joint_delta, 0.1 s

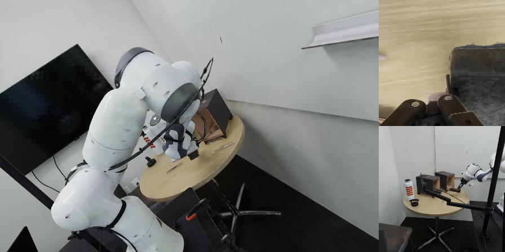R joints -28 61 65 -140 -116 150 53, 433 -275 81, 46 -12 -88, 28 96 1, 43. Camera -583 -255 579, 94 -8 -34, -26 -80 -54

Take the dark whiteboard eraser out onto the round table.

R512504473489468515479459
